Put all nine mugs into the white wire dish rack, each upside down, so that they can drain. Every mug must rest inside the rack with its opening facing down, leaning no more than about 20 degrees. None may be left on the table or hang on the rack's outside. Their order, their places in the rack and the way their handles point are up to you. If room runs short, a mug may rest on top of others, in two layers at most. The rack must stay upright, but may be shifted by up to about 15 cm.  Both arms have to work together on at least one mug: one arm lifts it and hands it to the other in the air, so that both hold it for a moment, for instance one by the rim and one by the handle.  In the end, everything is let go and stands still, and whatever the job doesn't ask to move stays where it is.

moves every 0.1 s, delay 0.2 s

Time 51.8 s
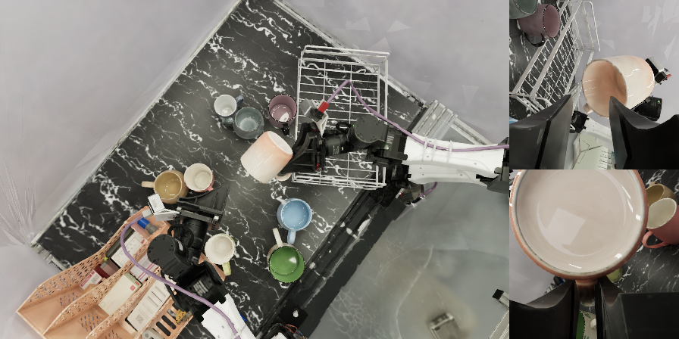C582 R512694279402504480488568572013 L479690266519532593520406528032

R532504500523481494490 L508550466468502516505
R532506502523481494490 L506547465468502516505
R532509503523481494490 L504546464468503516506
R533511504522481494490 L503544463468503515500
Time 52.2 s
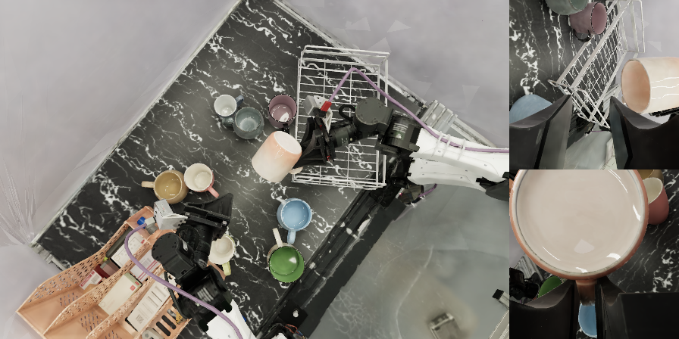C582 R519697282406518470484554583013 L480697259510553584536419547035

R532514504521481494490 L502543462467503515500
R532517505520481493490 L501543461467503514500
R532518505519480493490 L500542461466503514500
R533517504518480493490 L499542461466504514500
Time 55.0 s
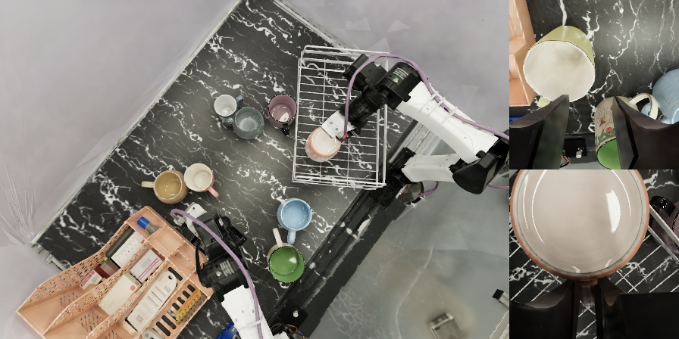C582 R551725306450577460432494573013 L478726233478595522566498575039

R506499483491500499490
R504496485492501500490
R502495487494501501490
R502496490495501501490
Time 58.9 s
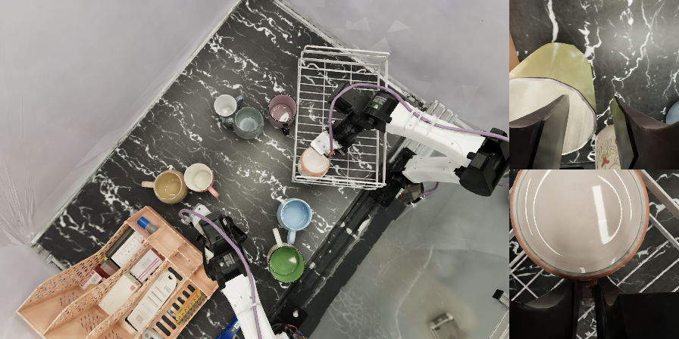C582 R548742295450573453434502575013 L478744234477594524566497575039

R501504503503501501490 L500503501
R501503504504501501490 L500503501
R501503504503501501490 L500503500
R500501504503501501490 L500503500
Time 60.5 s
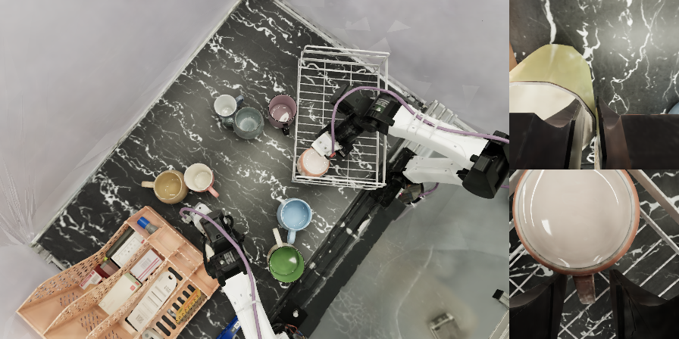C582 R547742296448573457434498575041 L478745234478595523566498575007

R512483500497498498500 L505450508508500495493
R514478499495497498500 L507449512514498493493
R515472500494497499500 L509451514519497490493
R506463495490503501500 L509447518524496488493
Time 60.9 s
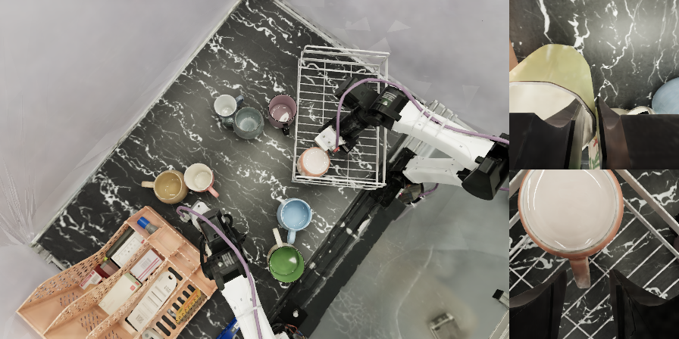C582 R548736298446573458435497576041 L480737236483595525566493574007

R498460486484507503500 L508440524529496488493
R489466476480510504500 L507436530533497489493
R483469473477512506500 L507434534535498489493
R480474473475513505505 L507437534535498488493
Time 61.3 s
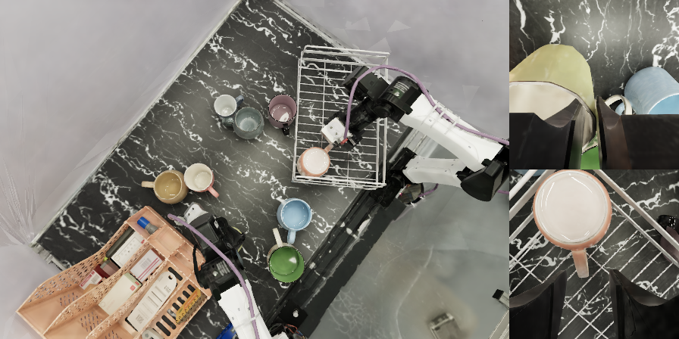C582 R548726299441568456438497579041 L483729239493593537560475575007

R478478475474514505505 L508438534534499487493
R478482478473514504508 L510440532533499486493
R477482481473513504505 L511441529533500485493
R476478484474512505508 L511438528534501485493
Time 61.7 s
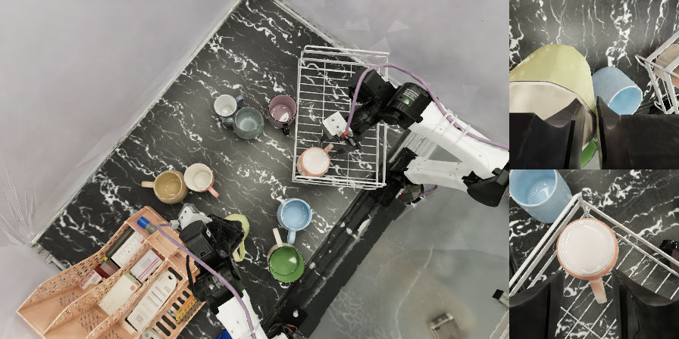C582 R543718292431555453449509585046 L485721246503583555551451571007

R476477486475511506505 L511436527534501485493
R478478488476511506508 L511434526534502485493
R479478490476510506505 L511431525534503485493
R480476493477510506500 L509427523535504485493
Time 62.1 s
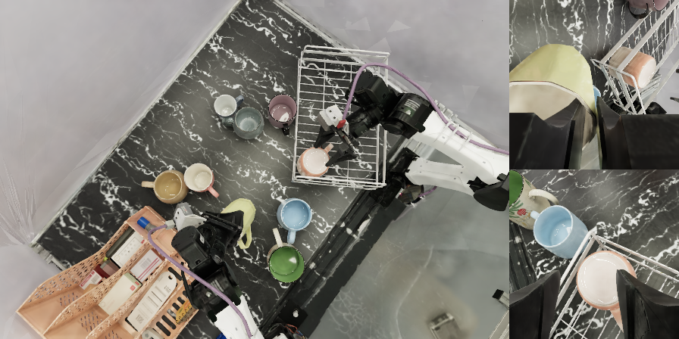C582 R538713288423541451459527587055 L486713253511569571539431561007

R480476495477509506500 L508424521535504485493
R480476497478509506500 L507421519535505486493
R481476498478510507500 L508419516535506486493
R481474500478510508500 L507418514534506486493
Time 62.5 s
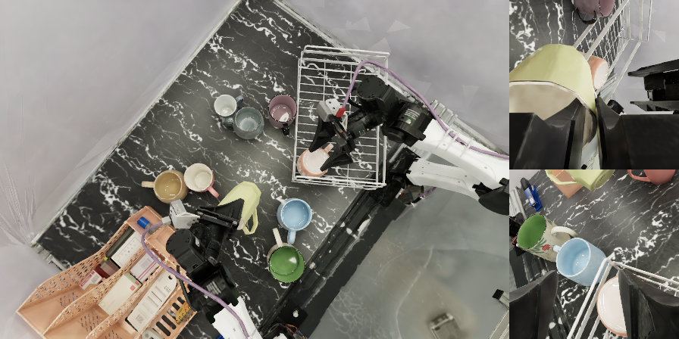C582 R534707285416526452466544583059 L487703260518551584524415546007

R481473502478511509500 L505419512534507486493
R481471505478512510500 L504420509532507488493
R481472507477512510500 L504423507530507489493
R482472508476512511500 L503432504526506492493
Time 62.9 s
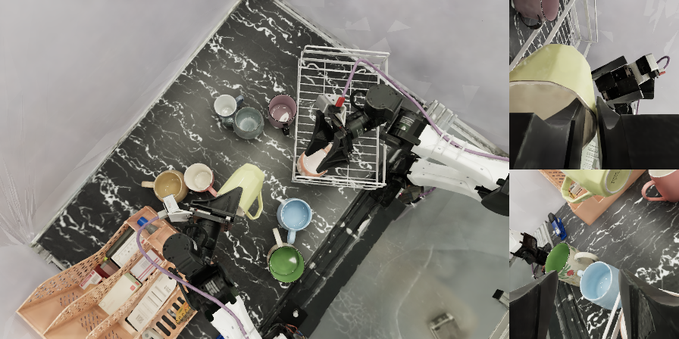C582 R530702283412511454469560574059 L487690266524528593508404526007

R483471509474512512500 L503443501522506494493
R483472510473512513500 L504456497517505498493
R484472511472512513500 L505465494514504501493
R485472511472511514500 L505472493511503503493
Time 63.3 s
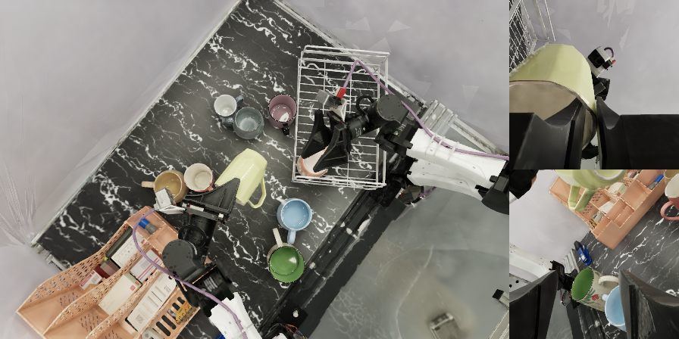C582 R528697282409495459469573561059 L486678270527508596496401510007

R487473512473510514500 L504475493510503504493
R485477509476509513500 L504476493509503505493
R484481507480508511500 L504477493509503505493
R484483505485507509500 L503479493508502505493
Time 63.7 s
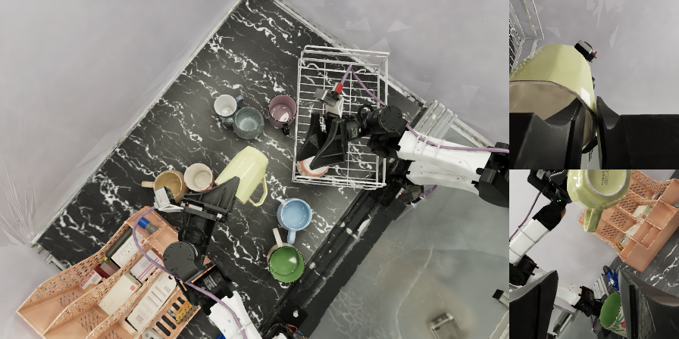C582 R525692282408479467465584542059 L487676270528504596493400506007

R487487508489507507500 L502481494507501505493
R489491509493507505500 L500484495506500504493
R488494508495507503500 L500487497504499503493
R487496505497506502500 L501489497503499502493
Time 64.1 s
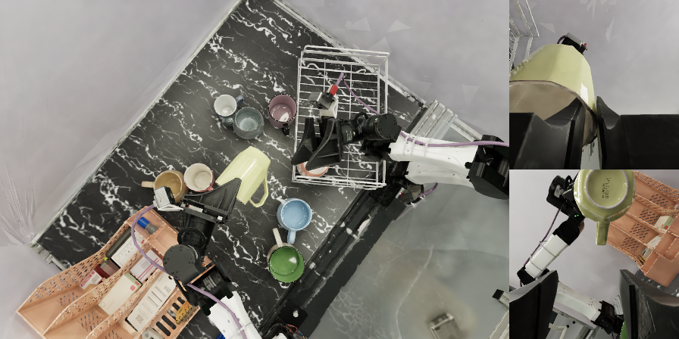C582 R522689280409470470461587531059 L487673269531501595495400502007

R486496504498506502500 L501492498
R485496505498506502500 L501493498
R486496507499506502500 L501494499
R488495509499507502500 L500497500
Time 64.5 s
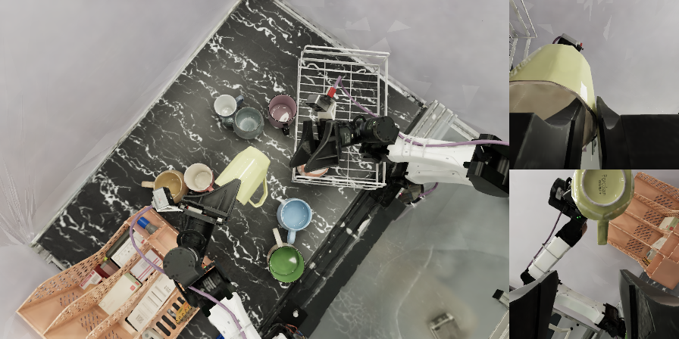C582 R521689278410469470460587529059 L487671269531499595497400500007

R490494511500507503500 L499498501
R490494511500507503500 L499499502
R491494510500507503500
R491494510500507503500
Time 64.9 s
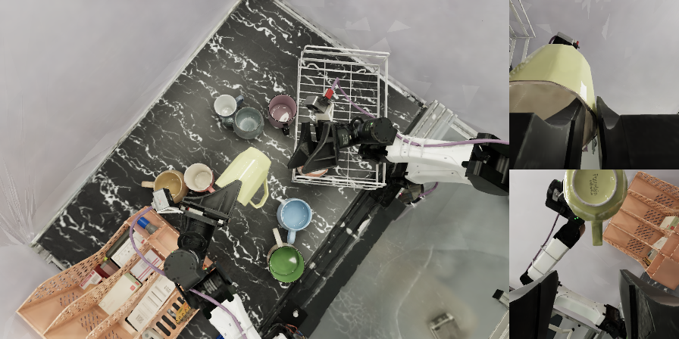C582 R520689278410469471461588528059 L488670268531498595498400499007

R492495509500506503500
R495496507501504502500 L499502501
R497497504501503502500 L499502501
R500497501 L499503501
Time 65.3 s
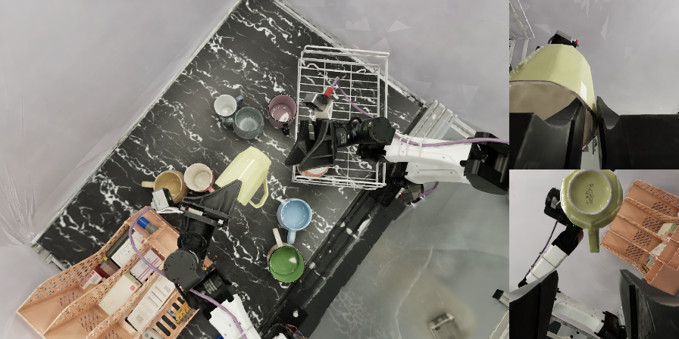C582 R518688280409468475461587529059 L488670268531498595498400498007

L499503501
L500502501
L500502501
L500502501
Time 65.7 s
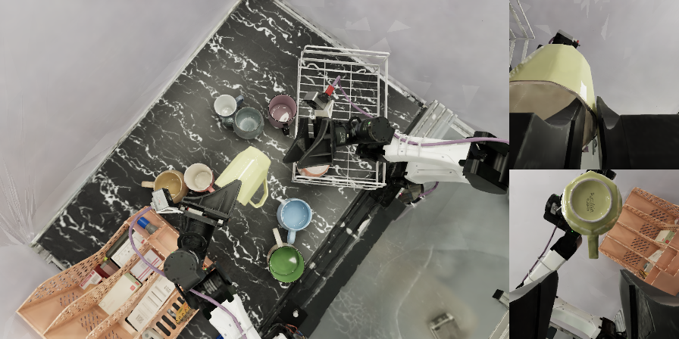C582 R517687281409467477461587531059 L488670268531498595498400498007

L500502501
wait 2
R497499497
R493498495500501500500
R486496490
R479495489
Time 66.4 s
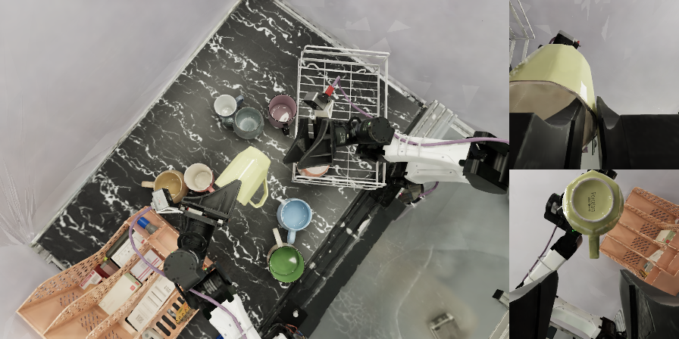C582 R517687280409466476460586531059 L488670268531498595498400499007

R472497487500503499500
R467502487500504497500
R466505487500504496500
R468506489500504496500
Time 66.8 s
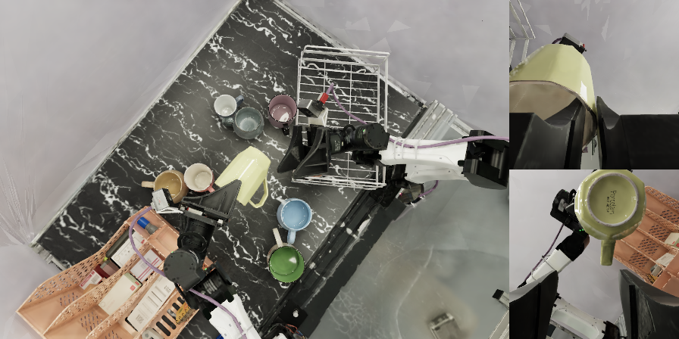C582 R512683274411463474456584531059 L488670268531498595498400499007

R472507492500504496500
R480508498499504496500
R483509498499503495500
R485508498500503496500
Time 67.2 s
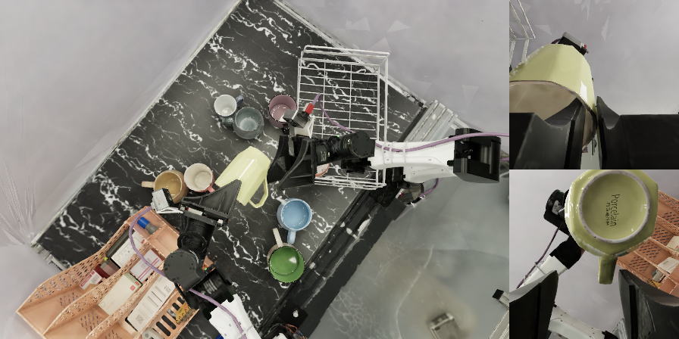C582 R505682268411463474456584532059 L488670268531498595498400499007

R484508497500502496500
R485509496500501496500
R486510498500501495500
R487509498500501495500
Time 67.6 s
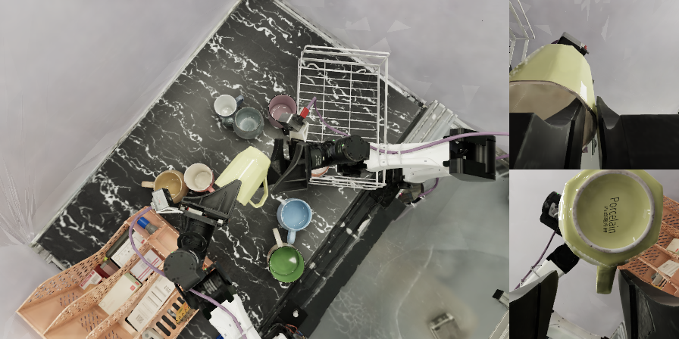C582 R502682266411463475456584532059 L488670268531498595498400499007

R487508497500501496500
R488508497500501496500
R490510498500501495486
R492510501500501496486
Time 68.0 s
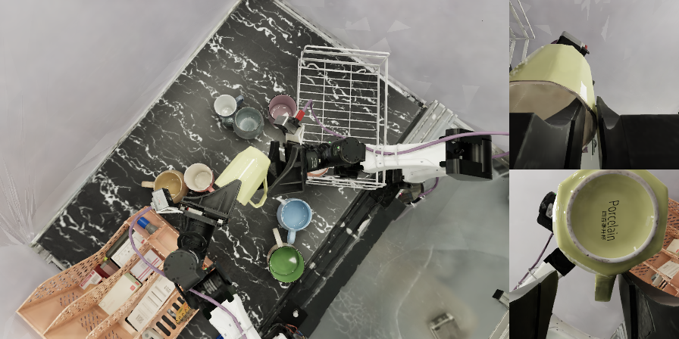C582 R499682264411463474456584532059 L487670268531498595498400499007

R493509502500501496490
R494508502499501496500
R494508502499501496500
R495507502499501496500
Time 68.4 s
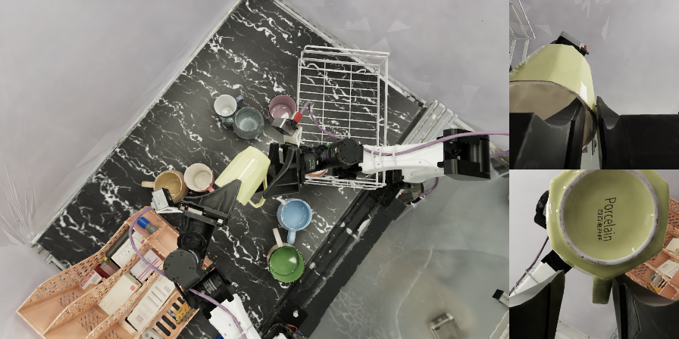C582 R499683264410464474457584533046 L487670268531498595497400499007

R495507502500500497460
R496506501500500497460
R498504501500500498468
R501500499501499500487
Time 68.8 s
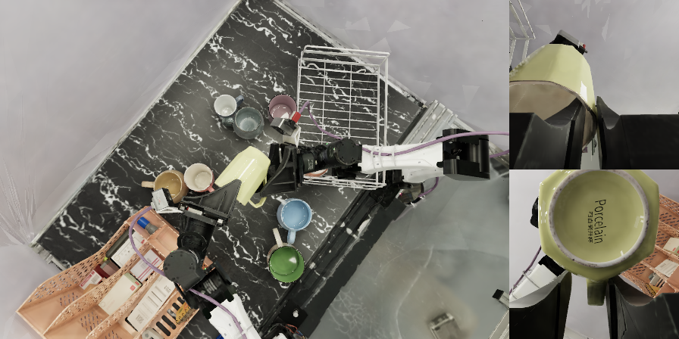C582 R497684264409466476460585532023 L487670268531498595497400499007

R501500499501499500487
R501500499501499500487
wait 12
L500501500500500500525
R501501498 L501502499499501500525
R507508503500497498490 L498501493500501501522
R514508510499497499490 L495500486500502501500
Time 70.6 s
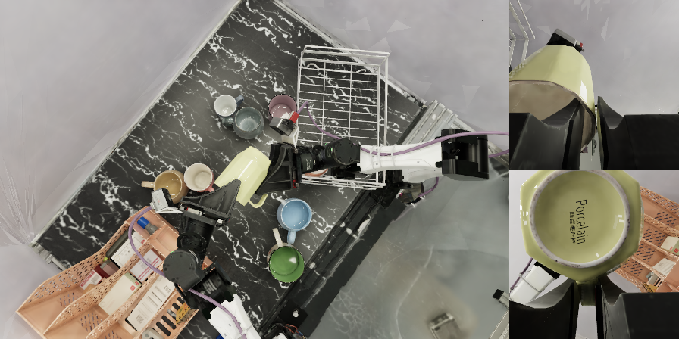C582 R497686264408469475462586533014 L487670268531498595497400499019

R521513517503496496490 L489506479498501501500
R525517524507497493490 L481511472496499502500
R525512528512499491490 L490522477493496508500
R524504526516499492490 L507533484489495515500
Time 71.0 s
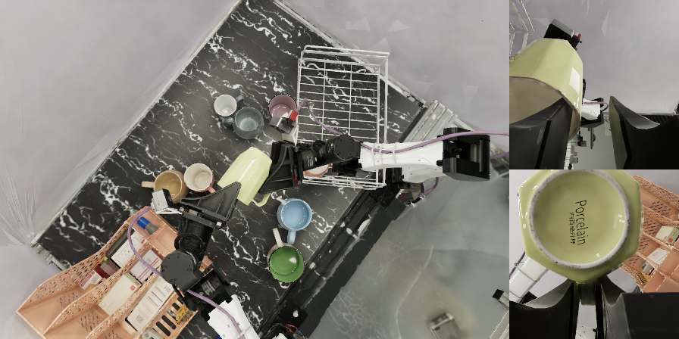C582 R499688266408473471463586535014 L487670266533499594497400500032

R517498519513500495490 L520533491489498514500
R519493519516500498490 L529537496486500516500
R519490520518499499490 L530540498485500519500
R522489525522500499490 L533545498482501522500
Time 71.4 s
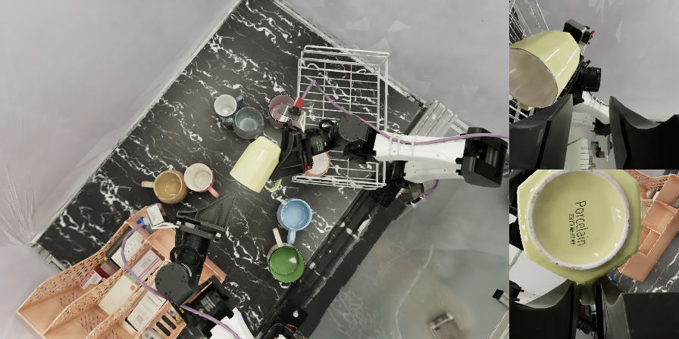C582 R506696274407490465475586544014 L486672262528505596509400503032

R524488529524501499490 L538543495481503525500
R525492528525500498490 L537541492481503526500
R525498527526499497490 L535543490480504527500
R525504527526499495490 L532545488479504526500
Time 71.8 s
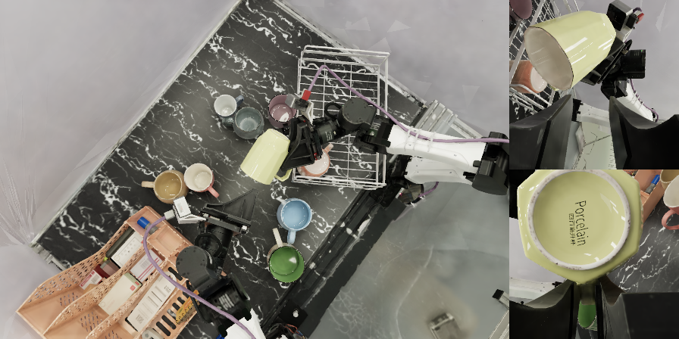C582 R512697281408505462480578559014 L497681263527523594528405515032

R526508527526499494490 L530545488478504527500
R527510527525499494490 L527544486478504527506
R528511527525498494490 L526544485478504527506
R529513527525497493490 L523545485477504527506
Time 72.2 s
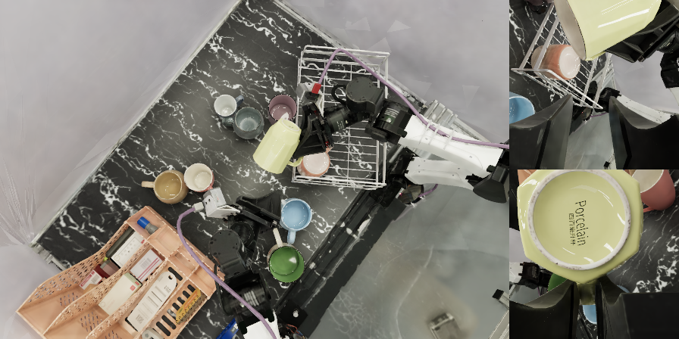C582 R520701289410521463484565574014 L509690263523543587551418527033

R530513527525496493490 L521547485476504527500
R531514529525495492490 L519548485476504526500
R532517531525495490490 L517548484476504526500
R522514523518496493490 L507537484481502520500
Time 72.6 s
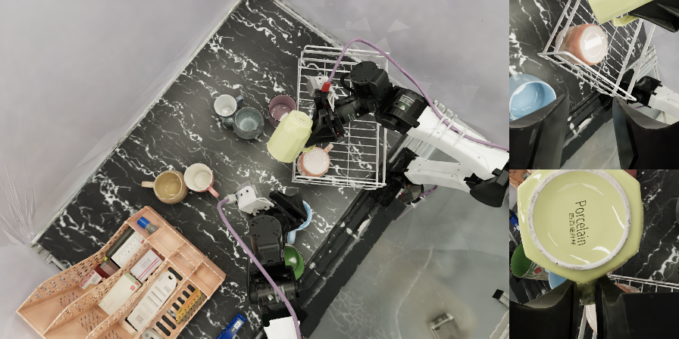C582 R529705297413537468488548587014 L519698261515560578570438534039

R524515523518496491490 L506534484483503520500
R527516526519496490490 L508534484483503521500
R522511524516497492490 L506528486485503518500
R525512528517497491490 L512534486483504518500
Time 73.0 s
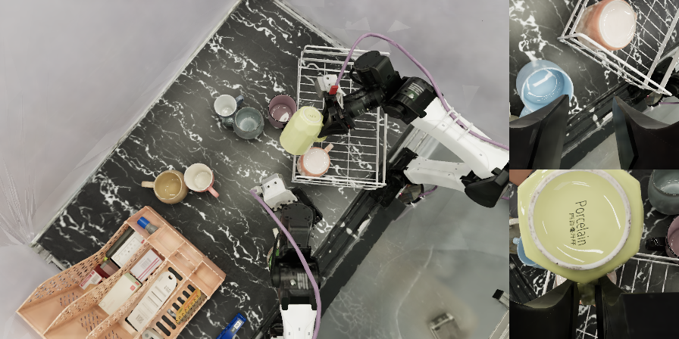C582 R537710303418549470486533593014 L525707260506573569581457539039

R529515527517495490490 L510538486482504519500
R525512524515496491490 L507533487484503517500
R526512526515495491490 L509539487484504515500
R525512523514494491490 L505541487485503513500
